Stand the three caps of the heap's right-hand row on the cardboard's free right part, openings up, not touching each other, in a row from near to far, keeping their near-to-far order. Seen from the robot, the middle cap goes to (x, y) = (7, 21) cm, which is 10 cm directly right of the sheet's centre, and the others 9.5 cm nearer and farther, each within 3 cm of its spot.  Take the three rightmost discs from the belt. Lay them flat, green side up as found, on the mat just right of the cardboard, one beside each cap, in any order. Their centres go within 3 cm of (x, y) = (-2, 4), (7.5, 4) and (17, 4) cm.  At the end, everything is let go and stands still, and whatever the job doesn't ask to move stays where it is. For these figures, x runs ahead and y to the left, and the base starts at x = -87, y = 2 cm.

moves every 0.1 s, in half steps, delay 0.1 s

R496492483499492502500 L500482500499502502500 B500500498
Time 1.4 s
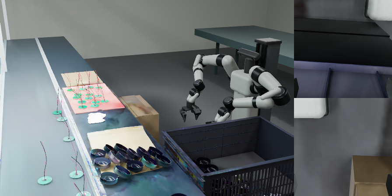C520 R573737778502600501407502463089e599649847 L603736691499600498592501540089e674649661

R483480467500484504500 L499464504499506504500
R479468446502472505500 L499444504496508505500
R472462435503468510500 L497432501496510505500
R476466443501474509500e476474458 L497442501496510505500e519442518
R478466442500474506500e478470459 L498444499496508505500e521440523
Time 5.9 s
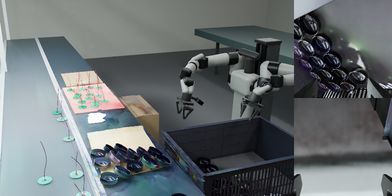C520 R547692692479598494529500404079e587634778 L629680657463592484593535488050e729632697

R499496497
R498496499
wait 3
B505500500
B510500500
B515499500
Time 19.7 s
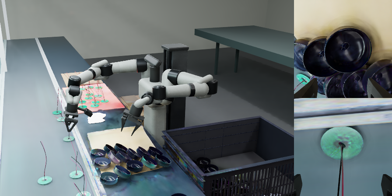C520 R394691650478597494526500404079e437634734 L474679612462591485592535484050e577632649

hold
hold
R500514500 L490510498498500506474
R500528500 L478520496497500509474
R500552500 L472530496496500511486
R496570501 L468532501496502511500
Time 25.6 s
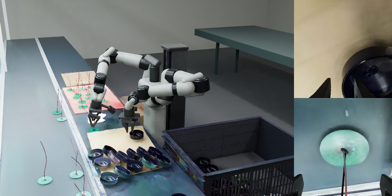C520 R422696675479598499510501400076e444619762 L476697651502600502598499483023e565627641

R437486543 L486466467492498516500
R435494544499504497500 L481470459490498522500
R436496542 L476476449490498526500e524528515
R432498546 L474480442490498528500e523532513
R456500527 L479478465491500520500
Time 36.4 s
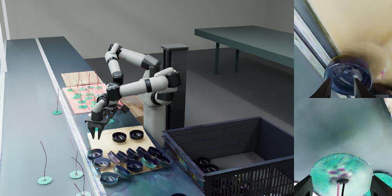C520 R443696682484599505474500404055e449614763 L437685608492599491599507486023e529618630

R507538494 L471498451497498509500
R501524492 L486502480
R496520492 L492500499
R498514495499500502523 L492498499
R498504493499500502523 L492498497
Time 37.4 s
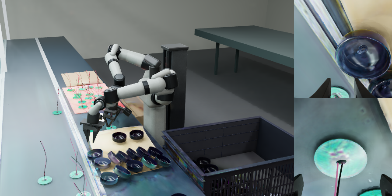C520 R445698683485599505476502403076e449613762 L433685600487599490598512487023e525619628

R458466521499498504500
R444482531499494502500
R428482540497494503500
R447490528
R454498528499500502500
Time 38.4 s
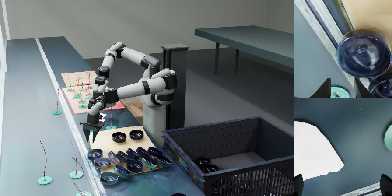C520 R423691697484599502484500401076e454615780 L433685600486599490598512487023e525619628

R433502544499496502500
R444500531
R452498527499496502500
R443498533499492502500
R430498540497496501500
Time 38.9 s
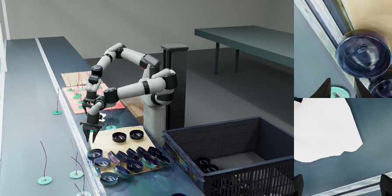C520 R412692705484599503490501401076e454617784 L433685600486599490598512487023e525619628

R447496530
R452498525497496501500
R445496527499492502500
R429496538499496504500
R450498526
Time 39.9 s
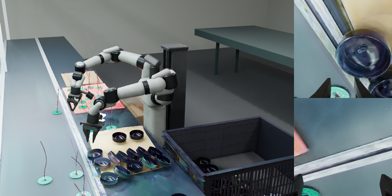C520 R385692723484599501496501400076e450624787 L433685600486599490598512487023e525619628

R449504524497490501500
R433506537499494502500
R457508525
R459508519498496499500e477526494
R451506518497490501500e471532487
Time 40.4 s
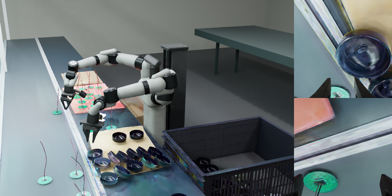C520 R374693732483599501499501400076e446627785 L433685600486599490598512487023e525619628

R442510532
R459518530501496498500
R467510516
R471502502496494501500
R475504504
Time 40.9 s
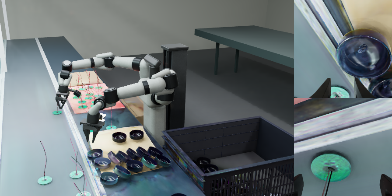C520 R363695738483599500506501400076e440633782 L433685600486599490598512487023e525619628

R480506508
R483504505
R485500501
R487500500498498499500
R490502498
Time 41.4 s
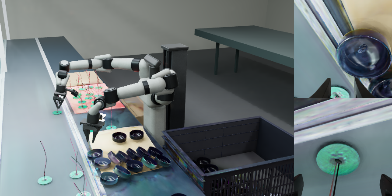C520 R359695740483599499507500400076e437636780 L433685600486599490598512487023e525619628

R490504498
R489502500499498502500
R489500500
R494500498
R498500495
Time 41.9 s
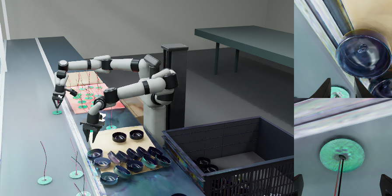C520 R357695742482598499509501400076e436637778 L433685600486599490598512487023e525619628

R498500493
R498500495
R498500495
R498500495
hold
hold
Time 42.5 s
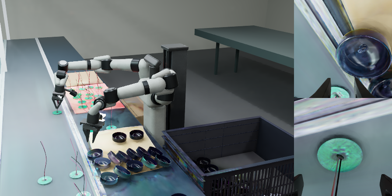C520 R357696741482598498509500400076e436638778 L433685600486599490598512487023e523620628

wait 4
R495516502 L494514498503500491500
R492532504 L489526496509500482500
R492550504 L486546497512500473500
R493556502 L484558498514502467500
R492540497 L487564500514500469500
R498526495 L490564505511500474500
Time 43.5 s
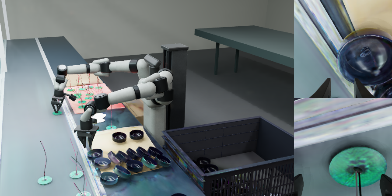C520 R355705743483599499508500400076e434642778 L429692597504600497599496488023e512624626

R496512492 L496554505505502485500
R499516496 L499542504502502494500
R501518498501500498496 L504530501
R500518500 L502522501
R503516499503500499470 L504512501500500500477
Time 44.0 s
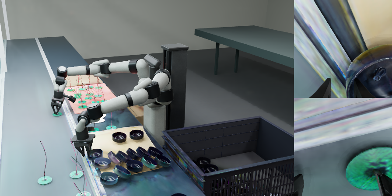C520 R354706742482598497509499400074e433644778 L428702598512599501598489486023e503630625

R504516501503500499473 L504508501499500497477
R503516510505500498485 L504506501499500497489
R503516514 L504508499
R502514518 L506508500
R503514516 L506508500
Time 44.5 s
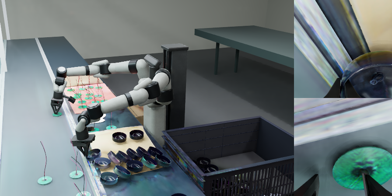C520 R354706739482598495510497401045e433644777 L427702598511599501598489486004e504629625

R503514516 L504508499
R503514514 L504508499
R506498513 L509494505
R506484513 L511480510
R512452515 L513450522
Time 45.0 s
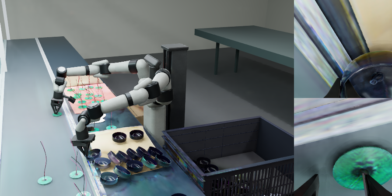C520 R354706739482598496510498400045e433644777 L428702599512599500598488486004e504629625

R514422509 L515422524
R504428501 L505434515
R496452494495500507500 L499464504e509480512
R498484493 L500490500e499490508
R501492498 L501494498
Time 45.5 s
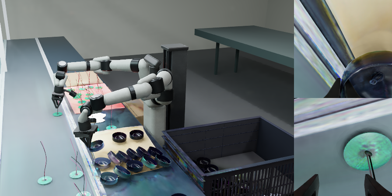C520 R356697743483599499509501400045e435638777 L431694602514599500598486487004e508624627

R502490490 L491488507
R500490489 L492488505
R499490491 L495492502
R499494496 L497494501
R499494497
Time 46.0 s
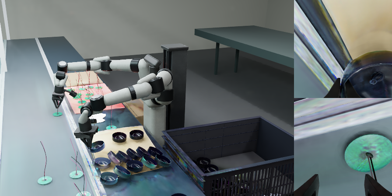C520 R356697743483599499509500400045e435638777 L432694602514599500598486487004e508624627

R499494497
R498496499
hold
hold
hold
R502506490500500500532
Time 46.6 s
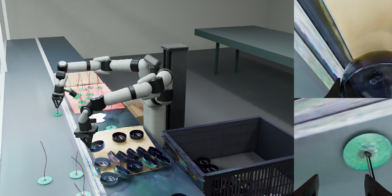C520 R356697742483599498509500400045e435638777 L431693602513599500598487487004e508624627

R503514480500500500532
R506524472501498498520
R508530473
R505536474
R506542472
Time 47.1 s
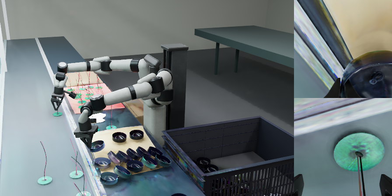C520 R356699739482598498508500400076e435639777 L431693602513599500598487487004e508624627

R505540481
R502538488
R502534494
R501530496
R501520496500500500496
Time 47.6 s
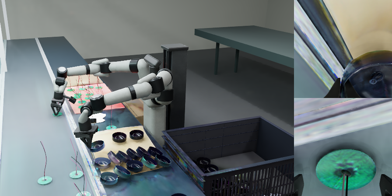C520 R356705735483598498508500400076e433642776 L431693602513599500598487487004e508624627

R501514496
R501510496501498498470
R501510503503500499473
R501510503503500499485
R502510501501500498491
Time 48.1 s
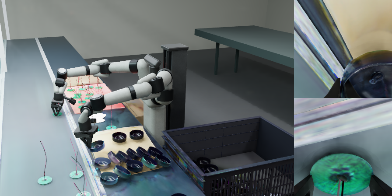C520 R356706734482598498509499400055e433643776 L431693602513599500598487487004e508624627

R503510503501500498491
R504508501503500499491
R506492502
R507478505
R509446505
R509416503
R501430503
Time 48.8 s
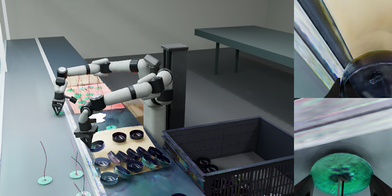C520 R358703734485599498509500400055e434641776 L431693602513599500598487487004e508624627

R497466508
R500496506
R502500507
R500500506
R500498506
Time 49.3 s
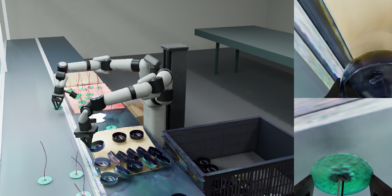C520 R358696734483598498509500400055e435637775 L431693602513599500598487487004e508624627

R501498504
hold
hold
hold
hold
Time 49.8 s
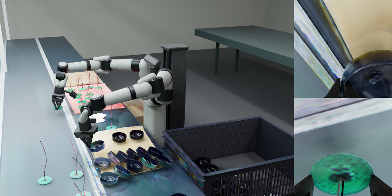C520 R358696735483598498509500400055e435637776 L431693602513599500598487487004e508624627

R516496491498502499490 L499498515501500503497
R533494484500506500490 L499496532500500506497
R549484477499512502490 L498494552499502508497
R557472472499514504490 L502492558498502510497
R556472476499514504490 L501490556500500511497
R555476477501514504490 L500488558500500513497
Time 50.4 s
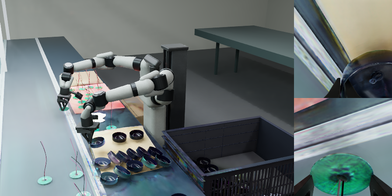C520 R370696730485599499501500400055e442631782 L430692613507600500599494484004e513621629

R560478475501516504490 L502490558498500512497
R563478472499514502490 L504492565498502510497
R538480482499510502490 L502492541500500506497
R538486484499510504490 L500502534499500508497
R553492477499514502490 L502512537498498510497
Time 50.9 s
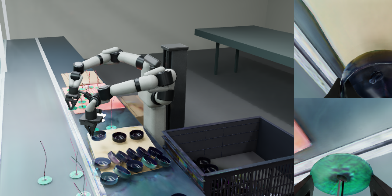C520 R383692724484599501492500400055e449625787 L430690626499600500598501482004e519617631

R569490470499514502490 L504516553498502510497
R540486478499508504490 L501506532498502506497
R541490481499508502490 L502514511
R549496482499516502490 L502526501
R569496470502514501490 L502534505
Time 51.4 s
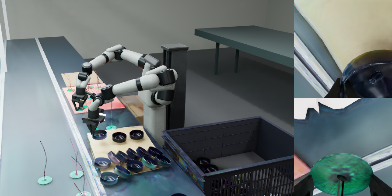C520 R395692720484599503481499402055e454621790 L430692634492600500598508482004e521616632

R546492474499508502490 L504524508
R540492476499508502490 L504520506
R555496473499512502490 L502516501
R570496466499512502490 L502520501
R548494475501506503490 L502516501
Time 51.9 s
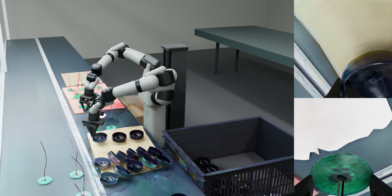C520 R410691714484599505468500405055e459617790 L430696634491600499598509483004e521617632

R542496477501508503490 L502510501500500500521
R554498475499514502490 L502506501500500500521
R574498465500512500490 L504506501498500499517
R550498474 L504506501
R542498477499506502490 L504496499
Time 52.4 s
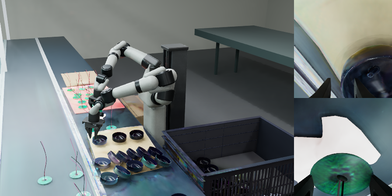C520 R425691708485599507460501408055e460614787 L430698635491600500598509483023e520617631

R555498473499512502490 L503482499
R571498464499512504490 L502474501
R549498471 L502482501
R543494471499506504490 L501466496
R552494468499512504490 L505452491
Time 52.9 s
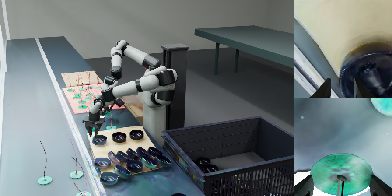C520 R437692704487599509451502413055e459611781 L431695635492600499598508483023e521616632

R567494461499512504490e502470441 L505436487
R551498472e512472455 L504456489
R542494473498506506490 L509460482501500498516
R553496470499510504490 L511450474501500498516
R569498463499510504490 L513438464500498500510
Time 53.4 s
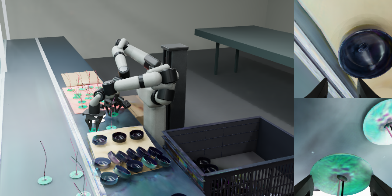C520 R450691698487599511441501420055e459607771 L432684632493600499598507482033e524614633

R549502475 L510456478
R544514478499506502490e499492444 L511458476500500500512
R550526473499512502490e490500426 L515452471501500498512
R551526472501508503490 L514450467502498501507
R532538477 L509472482
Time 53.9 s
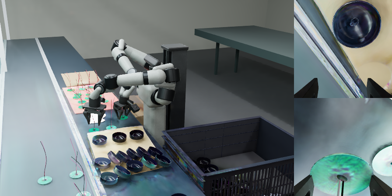C520 R464695692488598512434501425055e456606756 L434673625492600499598507482049e528614633

R516556486 L506490496
R506548496e498510465 L504496501
R507532498e512494479
R496508492497498503523
R496502492497500503523
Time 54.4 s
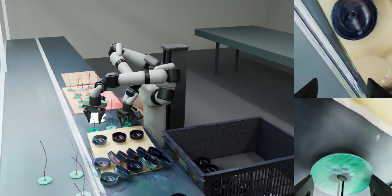C520 R467704691488599513433502426057e453609747 L435671623492600500598508483049e529614634

R499484497499500502517
R497468497e528474517
R496442501e541462538
R487426506496498505500
R491440507496498505500
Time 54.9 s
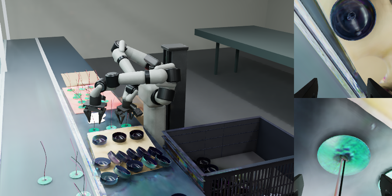C520 R467697691489598513432503426076e458605750 L435671624492600500598508483049e529614634

R488446517
R487444523
R485442524e557476567
R486460514e551480546
R489468513
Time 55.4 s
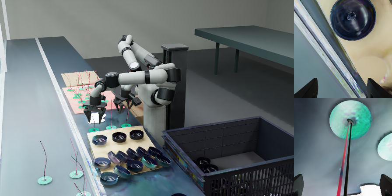C520 R465684696489599512433501426076e467599765 L435670624492600500598508483049e529614634

R490474516
R491474514 Le497492509
R494478511e538492524 Le497492509
R495482507e540490519
R494484506 L494504504
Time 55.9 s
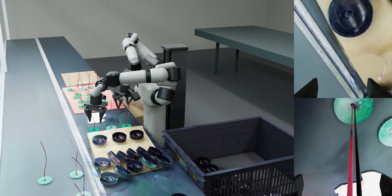C520 R464679699488599512434501425076e475598772 L436669623492600500598508484049e530613635

R492486504 L497504503
R494488504 L497504501
R494490504e531494509
R494490504e537494509
R493486502
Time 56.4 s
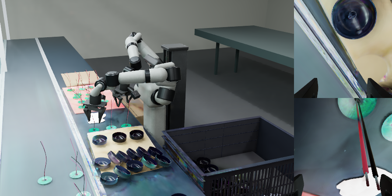C520 R463677701488598512434501425076e480597774 L435670623492600500598508483049e529613635

R496490501
R496496499
hold
hold
hold
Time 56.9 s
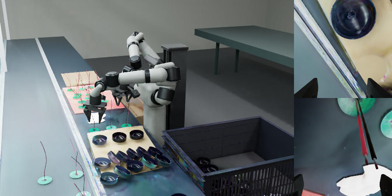C520 R463676701488598512433501425076e482597775 L435670623492600500598508483049e529613635

hold
hold
hold
hold
hold
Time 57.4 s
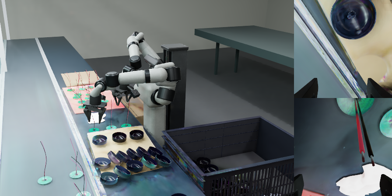C520 R463676701487598512433500426076e483597775 L435670623492600500598508483049e529613635

hold
hold
hold
hold
hold
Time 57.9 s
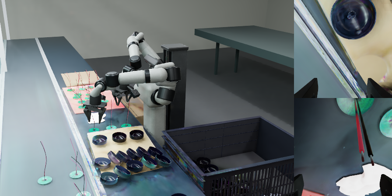C520 R463676701487598512433500426076e483597775 L435670623492600500598508483049e529613635

done
